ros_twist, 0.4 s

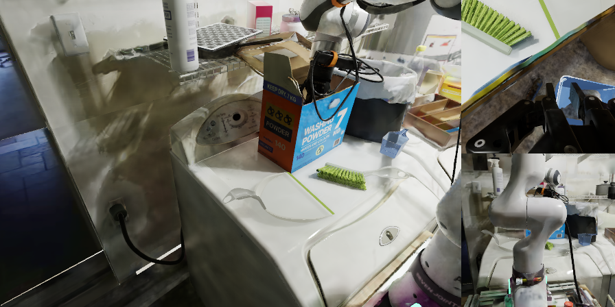R 492 -130 159, -24 39 -89, 54 81 21, 20. Camera 9 529 559, 66 -47 -58, -58 -81 0

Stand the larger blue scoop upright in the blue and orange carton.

twist: {linear: {x: 0.000, y: -0.015, z: 0.088}, angular: {x: -0.01, y: -0.01, z: 0.01}}
gripper: {position: 0.020}
